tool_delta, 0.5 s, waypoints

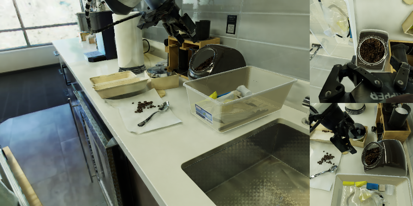R 118 151 779, 56 83 9, -42 19 89, 87. Camera 377, -3 45 89, 100 6 0

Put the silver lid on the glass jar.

R533644497496509498500
